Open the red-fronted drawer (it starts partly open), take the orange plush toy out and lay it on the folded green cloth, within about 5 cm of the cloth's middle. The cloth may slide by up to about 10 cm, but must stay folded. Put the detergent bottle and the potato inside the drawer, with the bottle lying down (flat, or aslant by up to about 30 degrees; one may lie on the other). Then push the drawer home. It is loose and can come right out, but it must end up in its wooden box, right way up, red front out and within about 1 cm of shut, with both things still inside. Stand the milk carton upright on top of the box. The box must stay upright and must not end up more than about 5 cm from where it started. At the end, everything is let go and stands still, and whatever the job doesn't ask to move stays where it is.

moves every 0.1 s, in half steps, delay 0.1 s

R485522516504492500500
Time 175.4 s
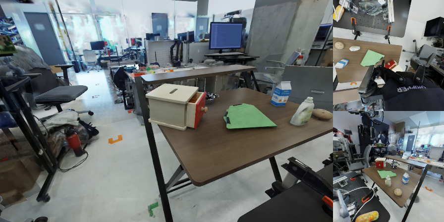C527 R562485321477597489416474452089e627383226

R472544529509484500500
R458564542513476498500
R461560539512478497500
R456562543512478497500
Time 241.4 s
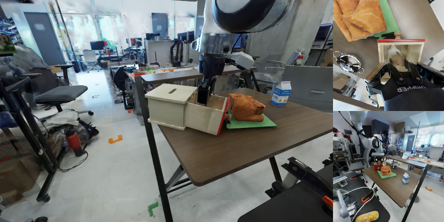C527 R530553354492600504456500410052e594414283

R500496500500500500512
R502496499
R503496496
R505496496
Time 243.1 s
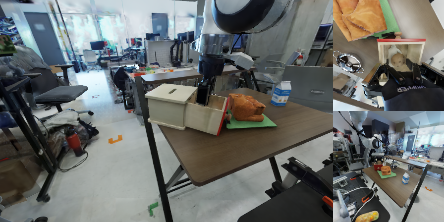C527 R530553354492600504456500410064e594414283

hold
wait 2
R500462500
R500422500
R505388497
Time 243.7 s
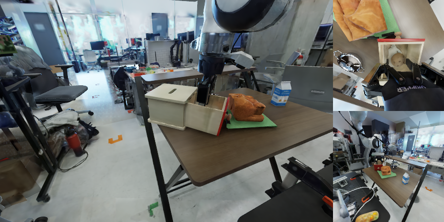C527 R530550354493600504456500410064e595411281

R511368490502500504500
R541372470502500508490
R570382451501500511490
R592420441500498509487
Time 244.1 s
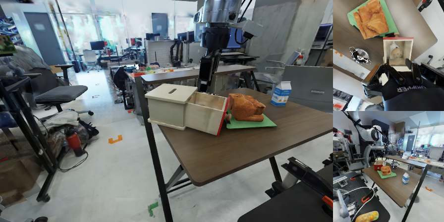C527 R533531354491599506455502411054e601402273

R599450438500498509494
R592472441502496508495
R577508448503496512500
R565534456506496513500
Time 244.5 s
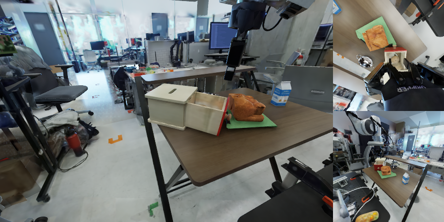C527 R548525346489599506454500411048e608394264

R545540470505496511500
R525558484505496511500
R505568496507496510500
R494582505506496513500
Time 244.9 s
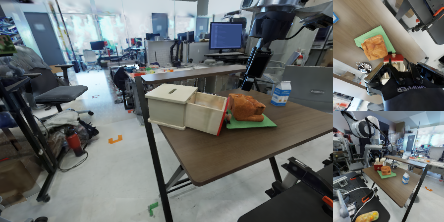C527 R556533341487599507455500411048e610393263

R483596510505496511500
R475604518504498509500
R475586523503498507500
R476560525503498507500
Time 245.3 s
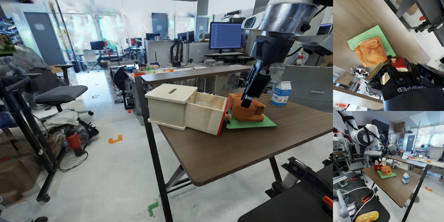C527 R556546339484598508455500411048e609397270

R477536531504496505500
R469518537504496505500
R459508539504496505500
R445506544504496505500
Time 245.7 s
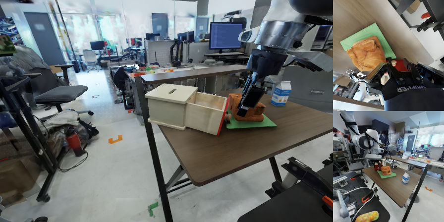C527 R554549340483598508455499411048e607400274

R436508546
R429508547
R427510548502500504500
R427508548503500505500
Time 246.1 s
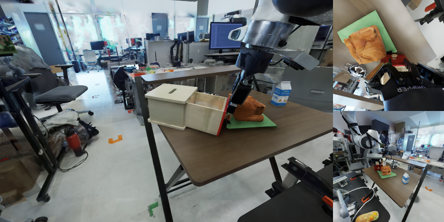C527 R546548344481598509456500410048e604402275

R427508548503500505500
R427514548506502513500
R427522548509502520500
R425530547513502527500
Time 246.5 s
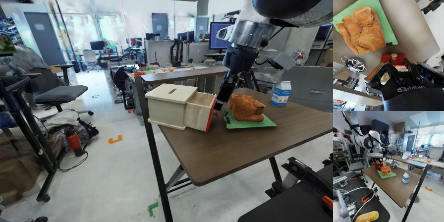C527 R538547348478597512457501410048e602405278

R425536547514502533500
R445532542510500526500
R450530544509500524500
R451524546510500522500
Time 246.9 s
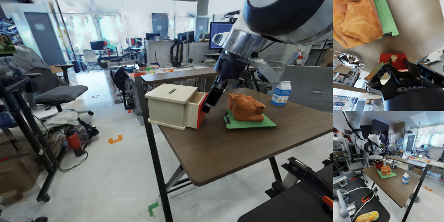C527 R531551351467593517456500410048e604411284

R447518543510500522500
R455514537509500518500
R461514534507500514500
R465512534506500513500
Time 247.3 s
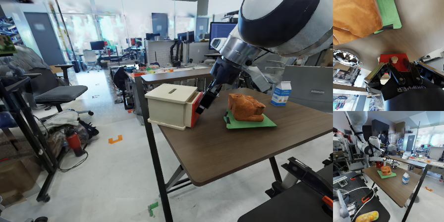C527 R526553353461590519456500410048e605415289

R465510534505500511500
R465508534505500511500
R465508534505500511500
R467510533505500511500
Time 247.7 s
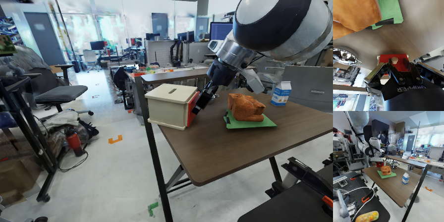C527 R523554355459589520456500410048e605418291

R473510531507500510500
R478508528506500508500
R482508526505500506500
R484506523505500506500
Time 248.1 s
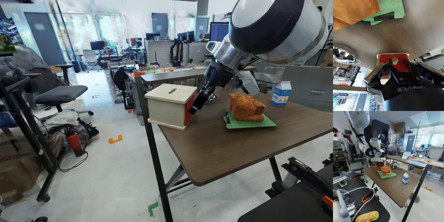C527 R522554355458588520456500410048e605419292

R484504523505500506500
R486504522505500506500
R489504519
R493506514
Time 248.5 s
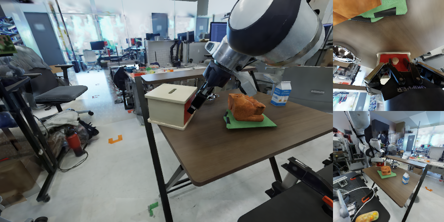C527 R520554357456587522457501410048e605421293

R497504508
R497500504
hold
R499496498
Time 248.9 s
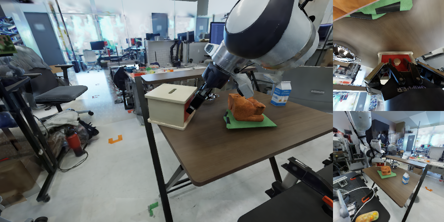C527 R520555359455586522456500410048e605422294

R501498497
R503498496
R503498496
R503498496
R503498496
R503498496
R503498496
R503498496
R503498496
R503498496
R503498496
R503498496
R503498496
R501498497
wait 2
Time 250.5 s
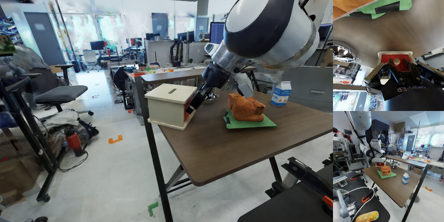C527 R520555358455586522456501410048e605422294

hold
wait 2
R531472490498498496500
R561444480497496493500
R585432479495494489500
